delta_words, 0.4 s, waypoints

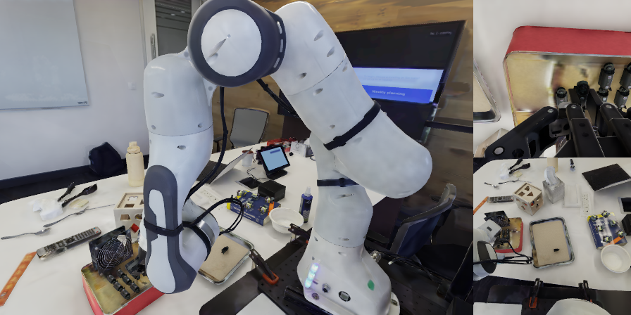R -233 557 518, -29 92 25, -64 1 -77, 15. Camera 664, 2 35 94, 100 -6 0

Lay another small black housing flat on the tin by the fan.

R left 7 down 23 near 3 tipaway 1 ccw 3 tipleft 2 close 15
